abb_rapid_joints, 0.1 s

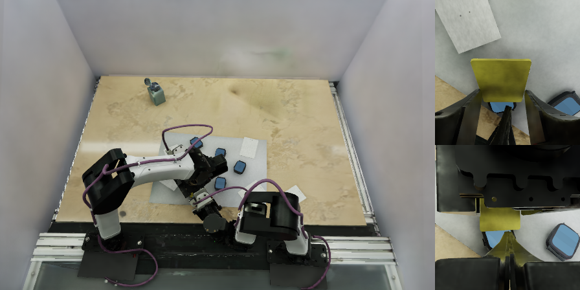R joints 83 113 24 73 50 1, 173 31 35, 83 52 -20, 55 -81 20, 0. L joints -58 105 70 -59 -26 -100, 202 61 46, 33 28 -90, 65 -76 0, 53. Camera -156 -34 966, 50 1 -86, 6 -100 2
T_ROB_R: MoveAbsJ [82.6,113.0,24.1,72.7,49.8,0.5], vmax, fine, tool0;
T_ROB_R: g_MoveTo 0.0;
T_ROB_L: MoveAbsJ [-57.7,104.8,70.3,-58.9,-25.9,-99.5], vmax, fine, tool0;
T_ROB_L: g_MoveTo 53.1;

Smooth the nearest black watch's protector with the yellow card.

T_ROB_R: MoveAbsJ [82.4,114.2,23.7,67.3,48.0,0.8], vmax, fine, tool0;
T_ROB_L: MoveAbsJ [-57.2,105.1,70.1,-59.7,-31.0,-94.9], vmax, fine, tool0;
T_ROB_L: g_MoveTo 12.6;
